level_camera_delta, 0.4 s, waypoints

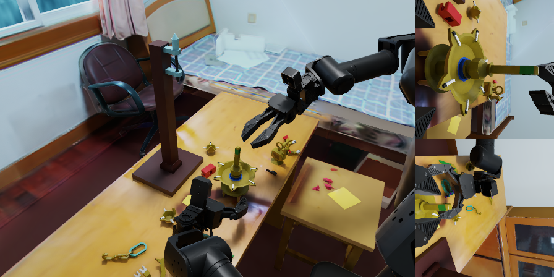R 126 557 714, -72 42 -55, -61 0 79, 35. L 65 707 646, 45 35 82, 88 -2 -47, 108. Camera 760, 0 61 79, 100 0 0

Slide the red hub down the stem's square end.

R528508529502502504499 L478498477487502508486
